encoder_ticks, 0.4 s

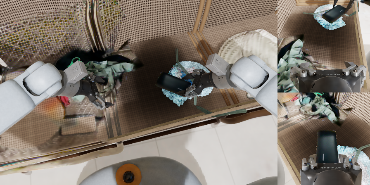R joints -51 18 -3 102 38 -33 -36, 453 -275 91, 35 46 -81, 79 -61 0, 65. L joints -11 -49 67 -92 -50 32 33, 486 -4 105, 8 -57 -82, -99 -14 0, 101. Camera 79 -11 994, 39 -10 -91, -25 -97 0
1463,2253,2013,3212,2484,1674,1643,65,1925,1496,2806,998,1479,2414,2428,101

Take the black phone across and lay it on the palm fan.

1354,2170,2061,3224,2676,1691,1832,24,1983,1599,2796,982,1428,2342,2344,102
